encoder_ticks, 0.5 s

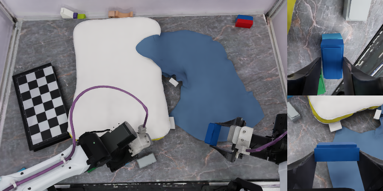R joints -22 55 47 -78 -67 -100, 179 -220 183, 36 85 -39, 93 -29 22, 63. L joints -56 84 49 -41 10 6, 121 78 46, -1 -31 -95, -89 -43 15, 31. Camera 57 -14 884, 34 1 -94, -2 -100 -1
1800,2669,2580,1156,1282,910,63,1411,2999,2607,1585,2163,2111,31

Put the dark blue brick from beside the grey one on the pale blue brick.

1800,2669,2580,1156,1282,910,23,1353,2948,2537,1654,2075,2074,0
